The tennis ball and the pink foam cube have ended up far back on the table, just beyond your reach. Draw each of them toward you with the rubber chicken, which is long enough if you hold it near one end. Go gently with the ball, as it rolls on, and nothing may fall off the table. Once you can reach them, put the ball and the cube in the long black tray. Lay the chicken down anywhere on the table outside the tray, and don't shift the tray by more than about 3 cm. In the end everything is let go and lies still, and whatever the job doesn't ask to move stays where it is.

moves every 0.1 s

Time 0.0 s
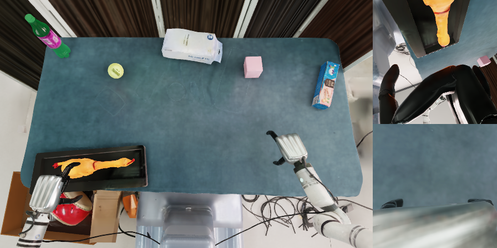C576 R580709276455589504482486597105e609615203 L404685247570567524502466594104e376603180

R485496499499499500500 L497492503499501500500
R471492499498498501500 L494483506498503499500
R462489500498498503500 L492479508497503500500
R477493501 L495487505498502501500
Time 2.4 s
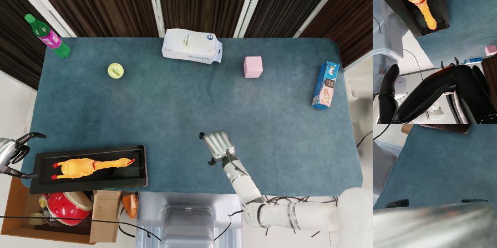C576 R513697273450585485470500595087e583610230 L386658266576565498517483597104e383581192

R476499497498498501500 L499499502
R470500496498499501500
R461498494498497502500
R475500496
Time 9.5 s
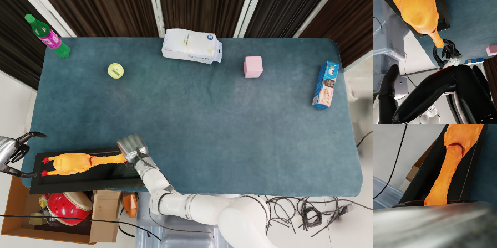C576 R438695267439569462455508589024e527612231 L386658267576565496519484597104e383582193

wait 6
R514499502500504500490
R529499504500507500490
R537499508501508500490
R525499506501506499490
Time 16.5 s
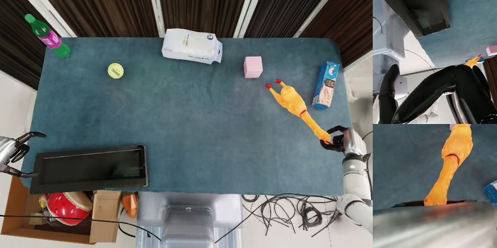C576 R623695284446569548568503573024e607598208 L386658267576565496519484597104e383582193

R510504528500505500490
R505502525501503500490
R501503524500502500490
R498505530500503500490
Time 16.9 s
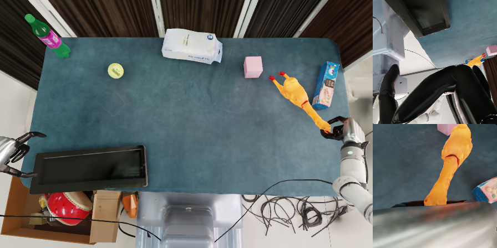C576 R625696295448569550571503570024e603602214 L386658267576565496519484597104e383582193

R495504533
R493505530
R493505528500501501490
R492504525
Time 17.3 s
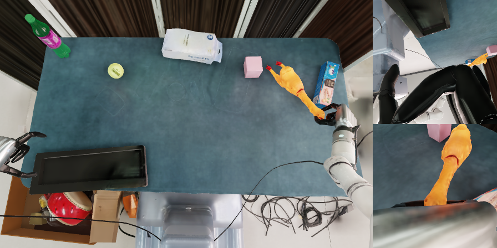C576 R622698308449569551572503569024e596607221 L386658267576565496519484597104e383582193

R496503515
R496503511
R496502511
R494502512
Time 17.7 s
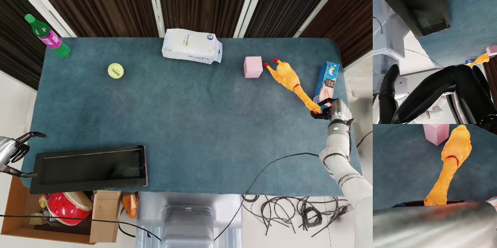C576 R620699313448569551572503569024e592611224 L386658267576565496519484597104e383582193

R497502510
R498502507
R498502505
R498502505
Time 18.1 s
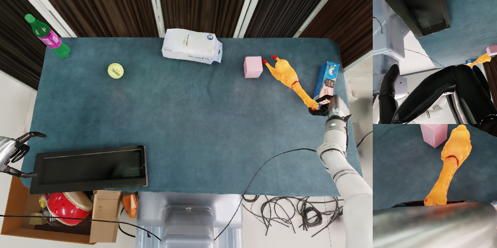C576 R619700317449569552573503569024e590613225 L386658267576565496519484597104e383582193

R497501505
R497501504
R498502504
R499502502
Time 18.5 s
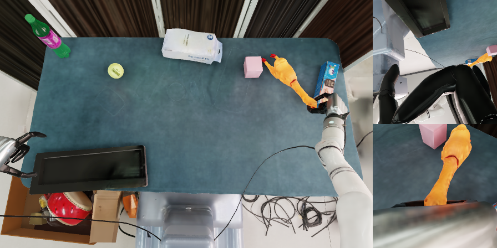C576 R619700318449569552573503569024e588615226 L386658267576565496519484597104e383582193

hold
hold
hold
R494506502501500503490
R488511504501499506490
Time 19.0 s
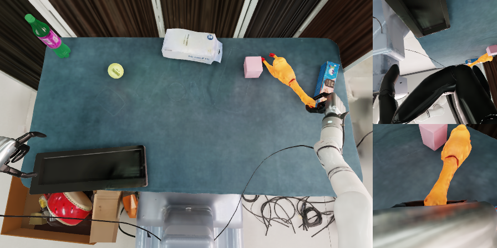C576 R617702319447567552572504569024e588617226 L386658267576565496519484597104e383582193

R485514503501499508490
R485514503502499508490
R484513499501499509490
R483512494500499509490
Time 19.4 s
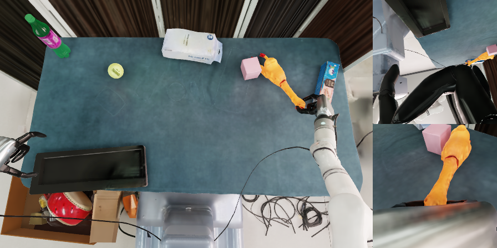C576 R610707320438559552570511571024e588622225 L386658267576565496519484597104e383582193

R482507493500498506490
R481504494500496504490
R483500494500494502490
R485499492500493501490
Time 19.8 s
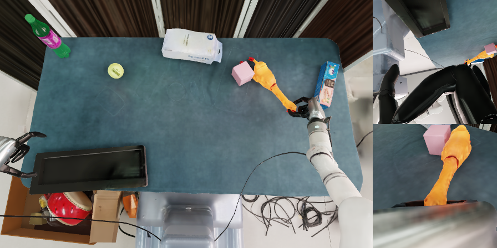C576 R602709318432555548565515575024e590622223 L386658267576565496519484597104e383582193

R487499489500493500490
R489499487500494500490
R489499486500494500490
R489498485500494501490
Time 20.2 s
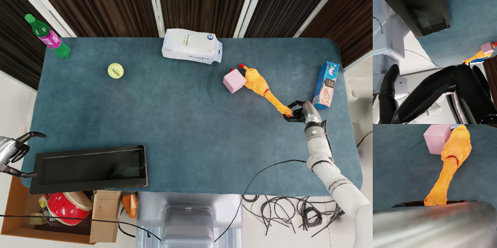C576 R596709312427556540556515581024e596620219 L386658267576565496519484597104e383582193

R489498484500494501490
R490498484500495500490
R490499483500495500490
R490499482501495500490
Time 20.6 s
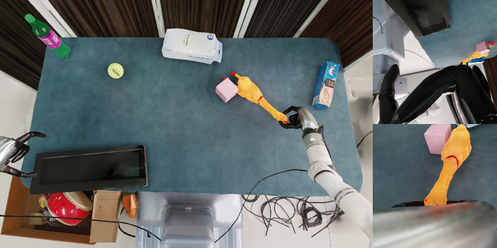C576 R591709305424556534549515586024e601618214 L386658267576565496519484597104e383582193

R490499481500495501490
R489498481500495501490
R491497482500495500490
R492497484500495500490
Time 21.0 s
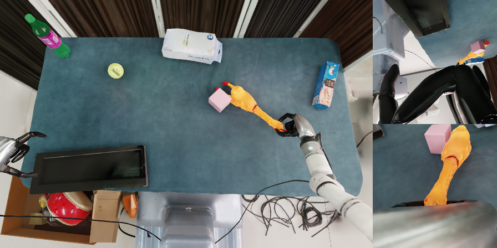C576 R586709298421555527542516589024e605616210 L386658267576565496519484597104e383582193

R496497490
R496498492500498500490
R496498492
R497499491500499500490
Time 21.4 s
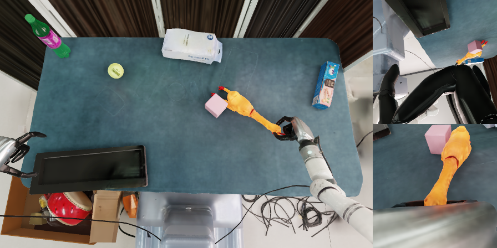C576 R584708294421555525539516591024e606615208 L386658267576565496519484597104e383582193

R499499493
R500499495500499500490
R500500495
R499499494500499500490
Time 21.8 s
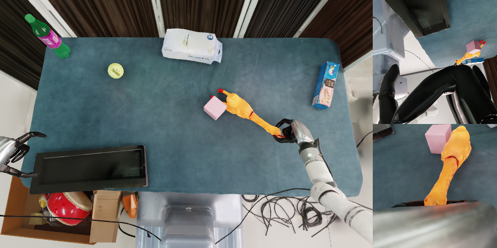C576 R583708292420555524538516591024e607615207 L386658267576565496519484597104e383582193

R498499494
R498499495500499500490
R500499497
hold
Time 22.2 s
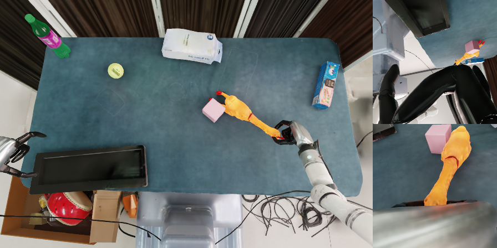C576 R582708290420556523537516592024e608615206 L386658267576565496519484597104e383582193

hold
hold
R502490501503501503490
R502482503506502505490
R497471499508501507490
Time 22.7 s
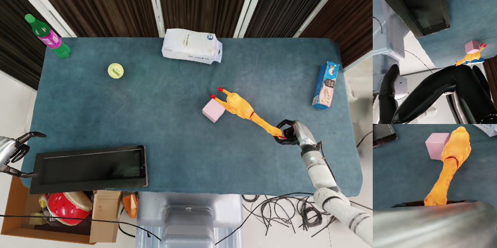C576 R582703290417550526537513592024e610615202 L386658267576565496519484597104e383582193

R489464495510498510490
R481471489508494508490
R476482485505491504490
R482491489502493503490
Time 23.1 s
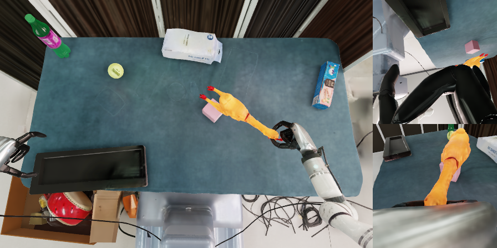C576 R574693286411539523528508596024e614614194 L386658267576565496519484597104e383582193

R482495489501492501490
R475497485501489500490
R477498488501490501490
R479503488501490500490
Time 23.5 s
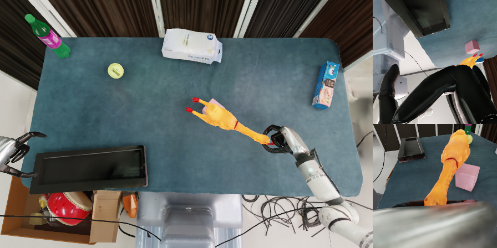C576 R565692281408537511514507599024e614615193 L386658267576565496519484597104e383582193

R475508485501488500490
R474516484500487499490
R478521487501488498490
R482526490500490498490
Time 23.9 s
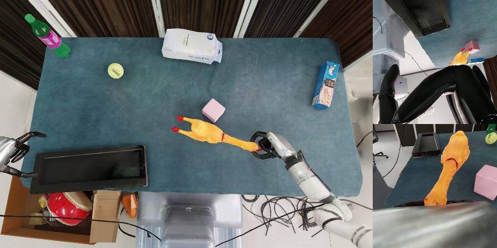C576 R555699275408538495498507600024e612618196 L386658267576565496519484597104e383582193

R486527493500491497490
R490521496500493498490
R492517497500495498490
R494515497501496498490
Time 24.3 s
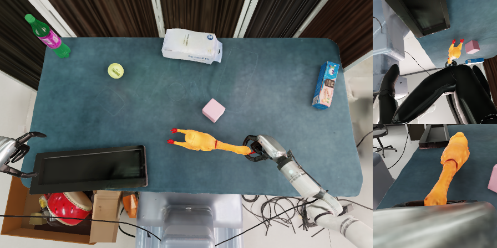C576 R551708273410541487489507599024e608623201 L386658267576565496519484597104e383582193

R494513497500497499490
R495510498500498499490
R496507499
R497506500500499499490
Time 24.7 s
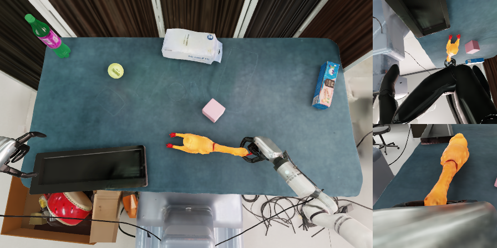C576 R550712272411543485487508599024e606626203 L386658267576565496519484597104e383582193

R498506500500499498490
R498506500
R499506500499500498490
R499506500
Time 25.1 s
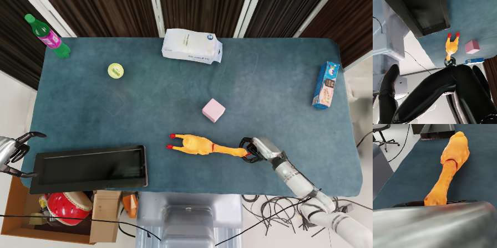C576 R550714272412545484486509599024e606627203 L386658267576565496519484597104e383582193

R499504500
R499502500500499499540
R499501500500499499540
R499501500500500500535
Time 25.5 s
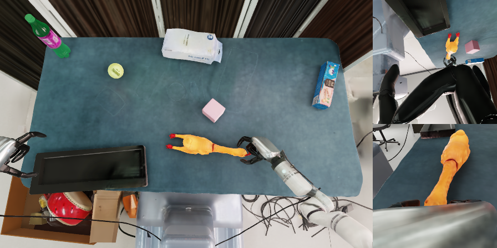C576 R550715273413546483486509599054e605627204 L386658267576565496519484597104e383582193

R500500500500500500514
R500500500500500500507
hold
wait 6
R504484501502497496508
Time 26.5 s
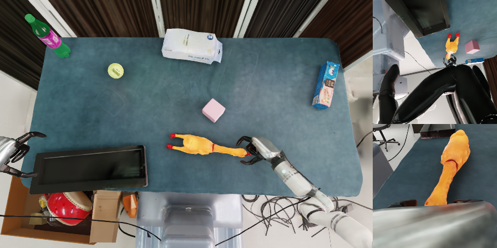C576 R550714272413547482485509598062e606625204 L386658267576565496519484597104e383582193

R507468502504495493508
R505464509506494492511
R500471511507493491509
R495479518508492490511
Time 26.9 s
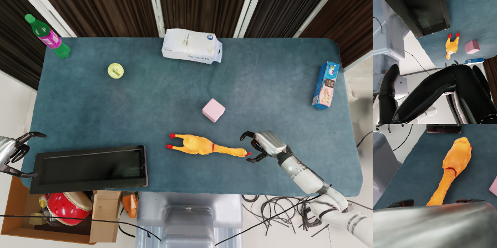C576 R552703276423560479476503597072e609615205 L386658267576565496519484597104e383582193

R491485523508491489509
R489488525508491488511
R490488526508491488509
R489489525508491488511
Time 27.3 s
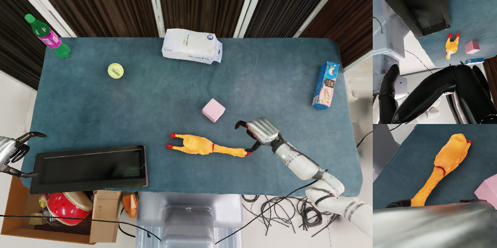C576 R548698285439576477463498593083e605611211 L386658267576565496519484597104e383582193

R490489526509491487508e490497513
R488491526508491489510
R486493526508491489509
R484497526509490487507
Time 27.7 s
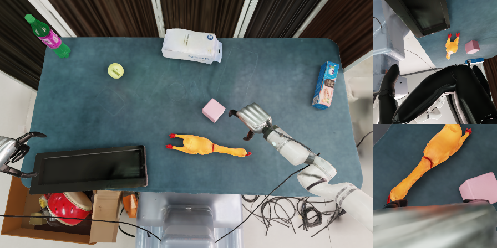C576 R544695296457588480450495586093e599609218 L386658267576565496519484597104e383582193

R483499527508491488505
R481501529508491488500
R481505529509490487500
R481507526508491488500
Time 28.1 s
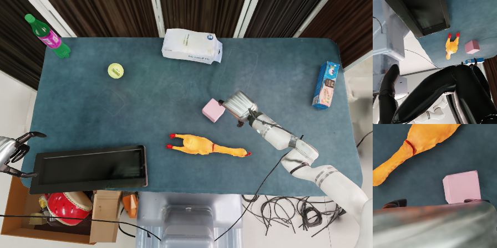C576 R537696309477596487438496578094e589610226 L386658267576565496519484597104e383582193

R483506522506493490500
R487505517505494492500
R493503510503496495500
R494503508502497496500
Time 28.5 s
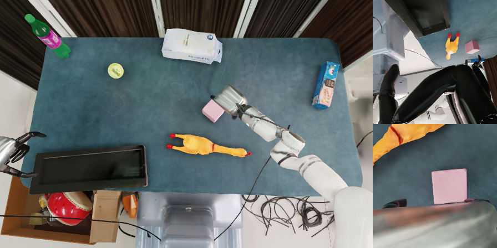C576 R533697315487599491432498573094e580611231 L386658267576565496519484597104e383582193

R494503509503497496500
R492503508503497496500
R494503507502497497500
R495502506501498498500
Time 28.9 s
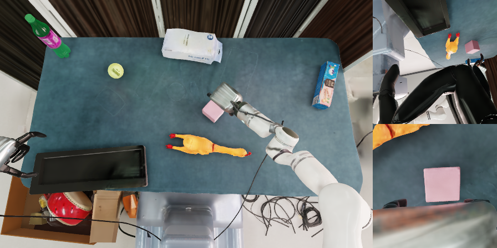C576 R530698319492599494429499571094e575613233 L386658267576565496519484597104e383582193

R497502505502498497500
R497502504502498497500
R496502503
R496502504501499498500
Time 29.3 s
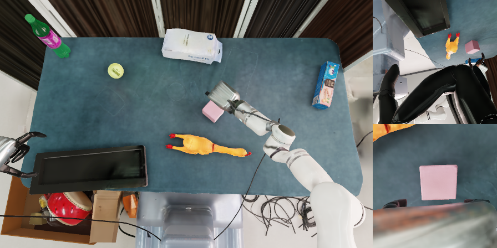C576 R529698321496600496428500569094e572613234 L386658267576565496519484597104e383582193

R497502503
R498501501
hold
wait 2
R496511496504498500500
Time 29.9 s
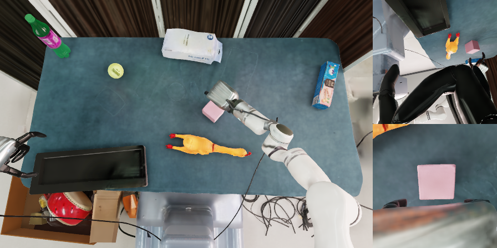C576 R529699321498600499427499568094e571615234 L386658267576565496519484597104e383582193

R493519494507497501500
R491520491504499504500
R494514495504499503500
R496512497503500502500
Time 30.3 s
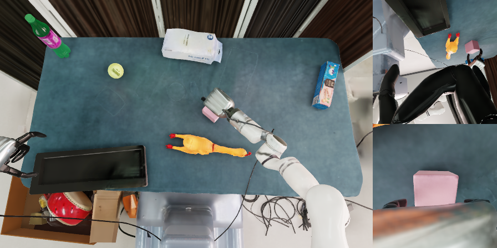C576 R526706319497600507424493565094e573624231 L386658267576565496519484597104e383582193

R497511497503500501500
R497508497
R499505498
R500503500501500501496
